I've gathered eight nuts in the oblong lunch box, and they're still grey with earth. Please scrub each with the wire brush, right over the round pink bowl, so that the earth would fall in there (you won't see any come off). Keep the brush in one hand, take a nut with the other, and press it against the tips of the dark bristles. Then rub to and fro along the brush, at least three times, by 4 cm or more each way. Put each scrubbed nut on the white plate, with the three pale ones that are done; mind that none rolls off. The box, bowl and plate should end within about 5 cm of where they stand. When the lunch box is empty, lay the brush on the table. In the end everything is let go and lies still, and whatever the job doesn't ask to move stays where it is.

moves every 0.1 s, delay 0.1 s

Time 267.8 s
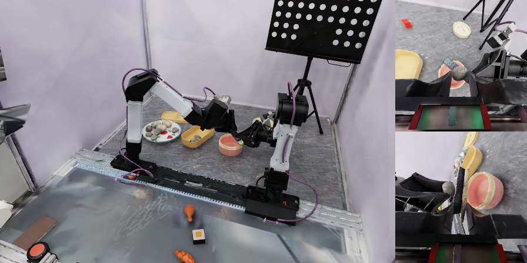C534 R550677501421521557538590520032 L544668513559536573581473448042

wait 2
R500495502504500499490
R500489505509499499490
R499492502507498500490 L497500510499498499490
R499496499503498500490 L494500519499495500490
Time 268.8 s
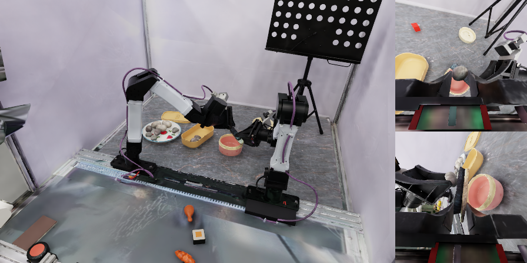C534 R550676502420519557538589523032 L540667525551534579586471457042

R499498500 L508502475499507501490
R501497502502501500490 L518503447499514502490
R501497503 L520503440499516502490
R501496504503501499490 L517504446499515502490
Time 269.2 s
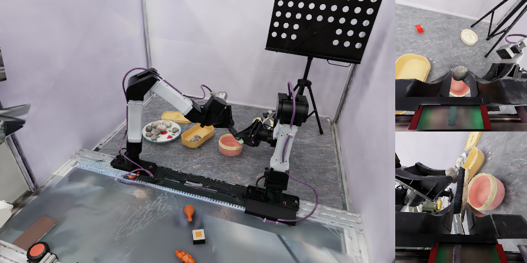C534 R550676502420519557538589524032 L544667515557534575582472450042

R500498501502500500490 L502504491498504502490
R499500498500499500490 L490504529498494502490
R498500496500498501490 L481504554498488502490
R498501495499497501490 L476504563498485501490
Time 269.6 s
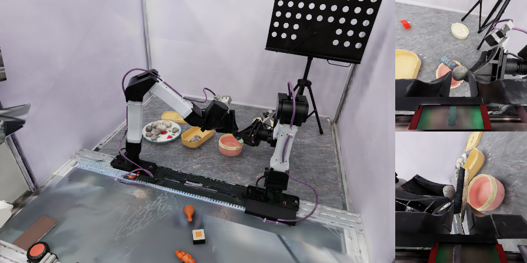C534 R550676502420519557538589524032 L544667516557534575582471451042

R498500496499498501490 L484504538498492502490
R499499499500499500490 L494504512499498502490
R500498501 L509505471499509502490
R501498502502501500490 L519504444499516502490
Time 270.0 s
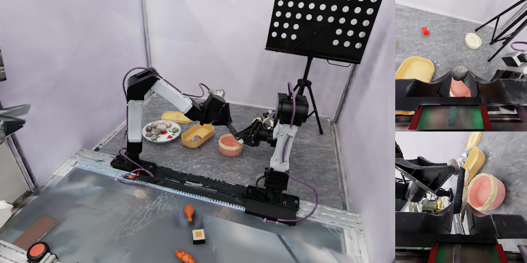C534 R549676501420519556537590524032 L540667526550534580586471459042

R501498503 L520504440499517502490
R502497505503502499490 L517504447498515502490
R500498501502500500490 L502504491498504502490
R499500498500499500490 L491504526498495502490
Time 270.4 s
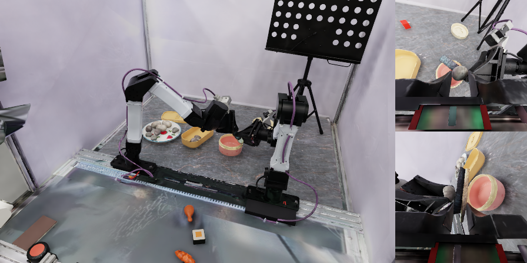C534 R550675502420518557538589525032 L546666509561533572579471446042

R498501496499498501490 L482505552498489502490
R497502495498497501490 L476504562498486502490
R498500496499498501490 L484505539498492503490
R499499498 L493505512498498503490
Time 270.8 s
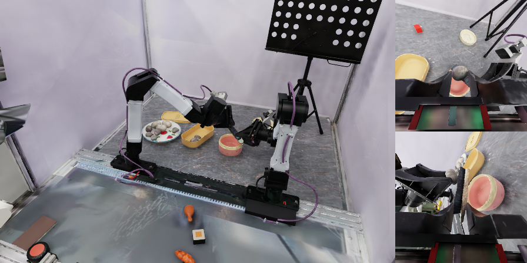C534 R550675501420518556537590524032 L540666526550533580586470459042

R500499501501500500490 L510505471498509503490
R501498502 L520505444499516503490
R501498503502501500490 L521504439499517503490
R501497504503502499490 L517505446498516503490
